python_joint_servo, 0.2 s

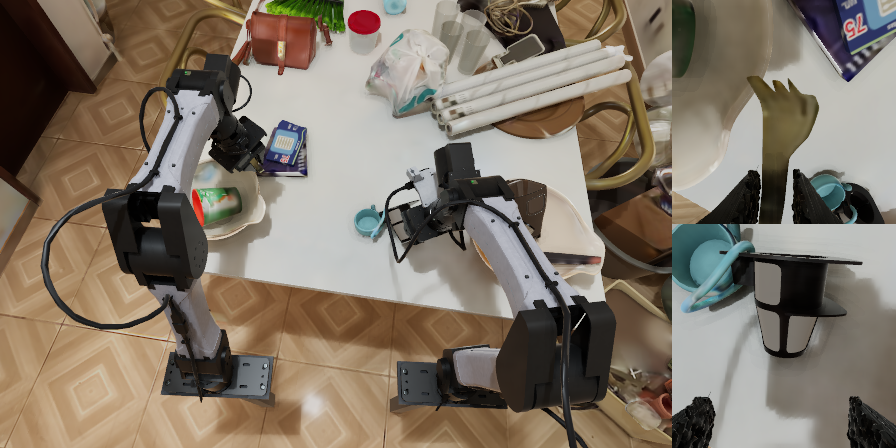R joints 9 80 60 -51 -6 -16, 293 -167 129, 29 15 -94, 42 -91 -1, 65. L joints -2 109 104 -75 12 -53, 395 181 176, 15 -22 -96, 74 -62 26, 19. Camera -91 6 858, 46 0 -89, 4 -100 1
right.servo_j([0.159, 1.388, 1.040, -0.899, -0.102, -0.273])
right.gripper.move(0.065)
left.servo_j([-0.033, 1.909, 1.813, -1.306, 0.217, -0.930])
left.gripper.move(0.019)

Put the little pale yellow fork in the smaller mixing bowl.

right.gripper.move(0.066)
left.servo_j([0.043, 1.980, 1.919, -1.394, 0.282, -1.095])
left.gripper.move(0.013)
